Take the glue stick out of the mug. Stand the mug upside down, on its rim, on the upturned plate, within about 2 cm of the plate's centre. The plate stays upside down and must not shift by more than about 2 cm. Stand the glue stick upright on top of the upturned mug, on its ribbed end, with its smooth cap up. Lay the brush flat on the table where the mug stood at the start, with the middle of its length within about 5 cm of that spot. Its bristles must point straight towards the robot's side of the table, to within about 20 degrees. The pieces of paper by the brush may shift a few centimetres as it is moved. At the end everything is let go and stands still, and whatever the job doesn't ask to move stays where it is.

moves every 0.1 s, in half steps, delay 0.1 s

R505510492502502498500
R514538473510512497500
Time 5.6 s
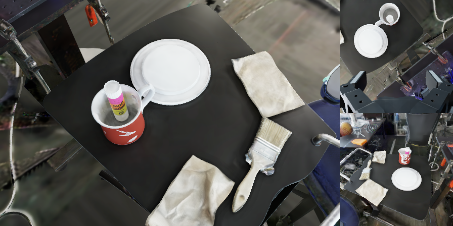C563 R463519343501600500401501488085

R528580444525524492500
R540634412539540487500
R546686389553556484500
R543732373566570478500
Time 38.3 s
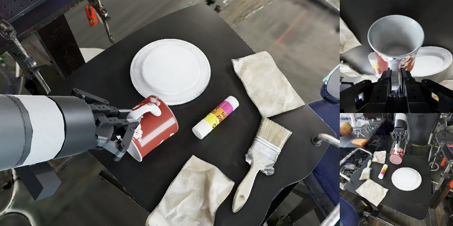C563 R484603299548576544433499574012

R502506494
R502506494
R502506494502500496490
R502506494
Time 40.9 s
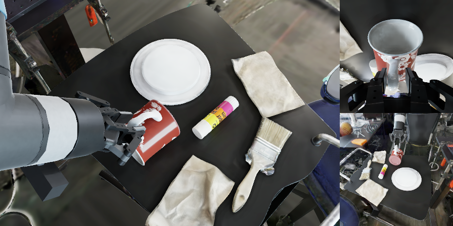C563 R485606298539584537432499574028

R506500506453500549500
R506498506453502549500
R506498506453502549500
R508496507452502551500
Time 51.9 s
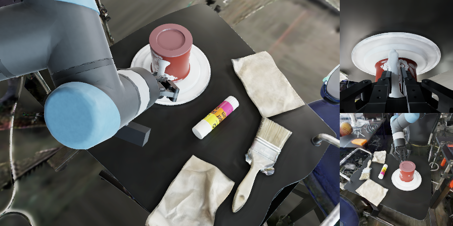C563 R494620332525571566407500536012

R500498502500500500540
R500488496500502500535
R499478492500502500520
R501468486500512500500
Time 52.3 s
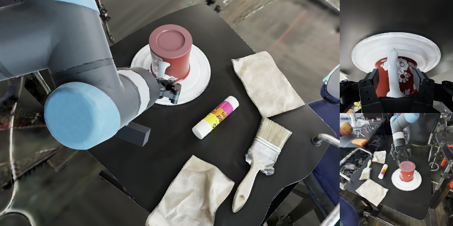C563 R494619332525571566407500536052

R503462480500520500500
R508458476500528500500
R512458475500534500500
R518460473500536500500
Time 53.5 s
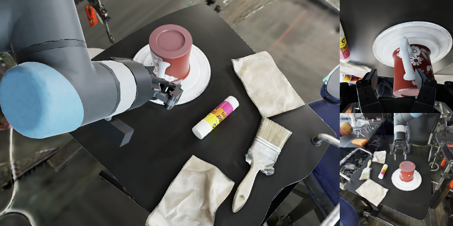C563 R497611326540571558418500557055

hold
hold
hold
hold
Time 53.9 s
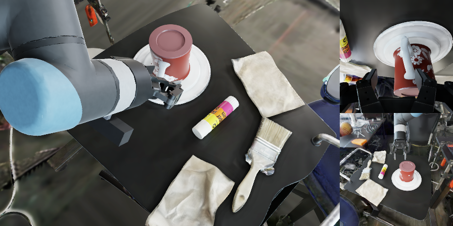C563 R497610326541571557418500558055

hold
R517508491500504500500
R556524470500512502500
R610546447500524502500
R657564432500534500500
R681572434502536498500
R662564449502532498500
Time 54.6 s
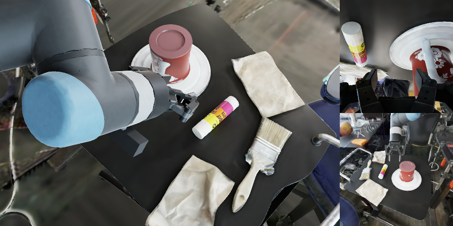C563 R511615319546572552425500566055

R618548468502522498500
R575532485502514498500
R540520495502508500500
R520512499
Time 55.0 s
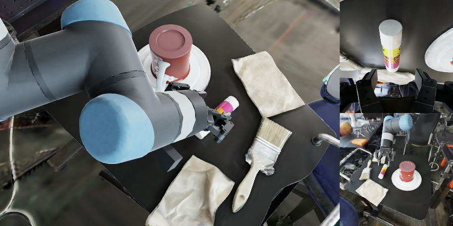C563 R524620315551571548431500572055

R510510503
R506508502
R504506502
R502504502
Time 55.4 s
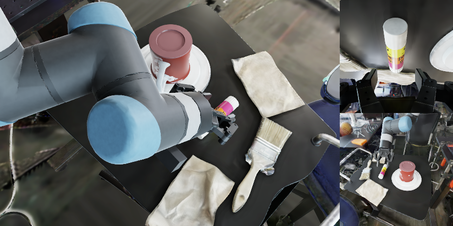C563 R526621315552571548432500573055

hold
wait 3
R504518504
R513552511
R519568515
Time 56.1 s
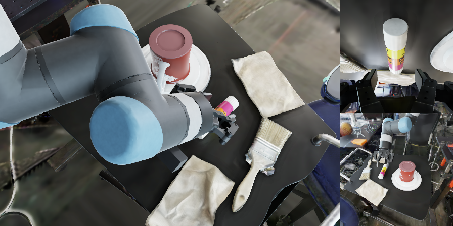C563 R526622315552571548432500573055

R517560513
R511544511
R508524507
R504512502
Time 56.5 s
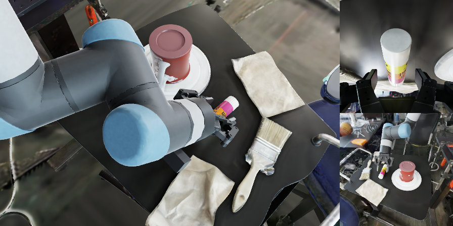C563 R528629317552571548432500573055

R502506502
hold
hold
hold
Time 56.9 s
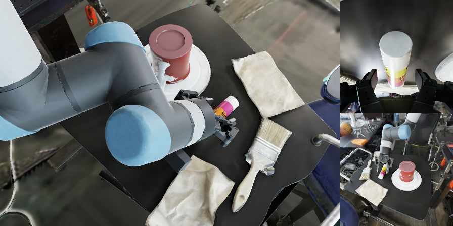C563 R528630317552571548432500573055

hold
hold
R500498500500498500460
R500500500500498500460
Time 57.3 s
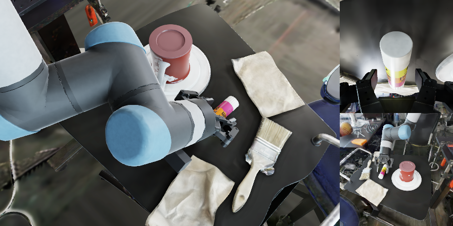C563 R528630317552571548432500573055

R500500500500498500460
hold
R500500498500500500460
R500500498500500500472
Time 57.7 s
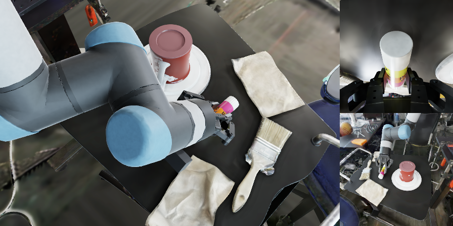C563 R528630317551571549432500573028

R500500500500500500472
R498500500500500500472
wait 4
R500488500
R500478500
R500468500
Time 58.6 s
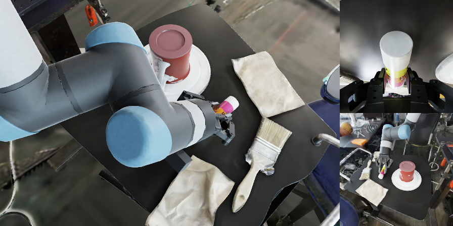C563 R528630317551571549431500573028

R500458498
R500454498491502509490
R500452496485502517490
R498452496474502526490
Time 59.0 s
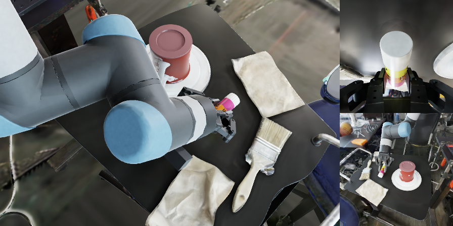C563 R528626317551572548432499573028

R500450496468502534490
R500450496463502538490
R500450496461502541490
R500448494461502543490
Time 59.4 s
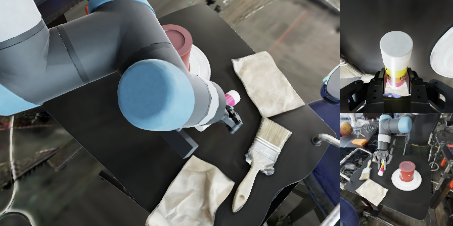C563 R527621317541583539432499573028

R500448494459502543490
R500448494459502543490
R500446494459502543490
R500446494459502543490
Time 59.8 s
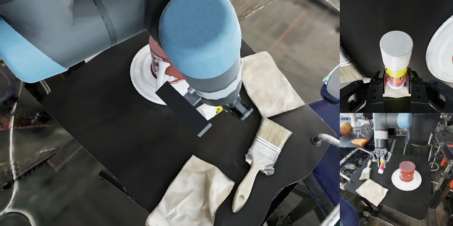C563 R527616317524594525433497574028

R500444494459502543490
R503444492459502543490
R503444492459502543490
R503444492459502543490
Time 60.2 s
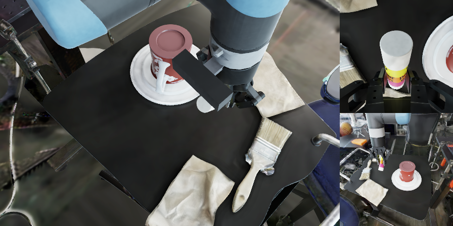C563 R526611316503600507434497575028

R502442494459502541490
R502442494459502541490
R502442494459502541490
R504452494468502532490
